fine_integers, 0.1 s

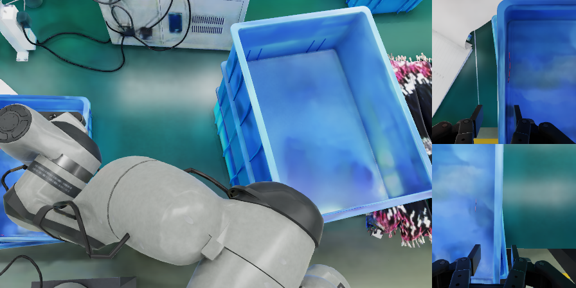R 345 227 246, 0 0 -100, -2 -100 0, 44. L 421 496 244, 0 0 -100, -2 -100 0, 44. Camera 142 -46 1167, 28 -10 -96, -4 -100 9
34472,22730,24579,31378,-303,-2,4403,42089,49614,24360,-31372,283,-32,4400

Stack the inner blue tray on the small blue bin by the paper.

done
